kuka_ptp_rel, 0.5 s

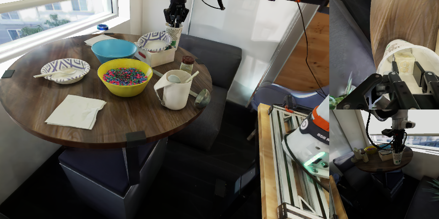R joints 1 35 -36 -84 22 112 -10, 623 -317 97, -2 2 -100, 50 87 1, 30. Camera 352 534 364, 22 -71 -66, -92 -38 10

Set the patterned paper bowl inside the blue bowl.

PTP_REL {A1 0.23, A2 -0.05, A3 -0.10, A4 -0.27, A5 -0.18, A6 0.37, A7 0.30}
GRIP(40.1)
